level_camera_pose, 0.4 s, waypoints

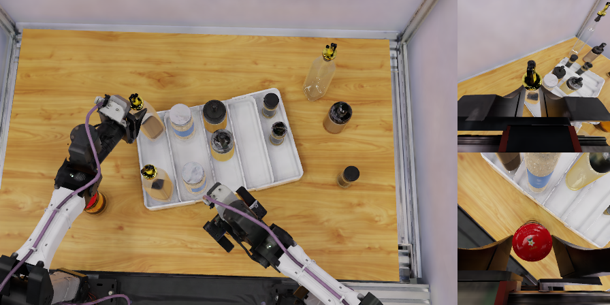R 6 1360 173, -45 78 43, 68 -1 73, 87. L -222 1217 425, 52 20 83, 85 -1 -53, 29. Camera 1465, 0 97 25, 100 0 0
R501840293455578543568499573087 L445804356552520583585499447029

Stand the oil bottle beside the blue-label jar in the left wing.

R500842294453577544568499574088 L444809356552519583585499447017
